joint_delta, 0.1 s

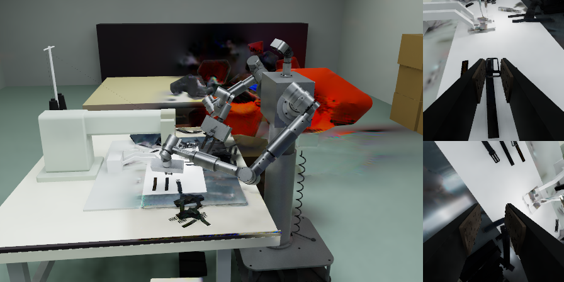R joints 150 -91 -127 -109 32 111 21, 350 -55 126, 47 13 -87, 77 -55 33, 30. L joints 44 94 -74 -65 -75 70 69, 544 81 61, -2 -78 -63, -99 10 -8, 19. Camera 504 1777 839, -9 -93 -34, -99 10 0

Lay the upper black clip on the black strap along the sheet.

R500500500500500500500499 L511510449551490505509493
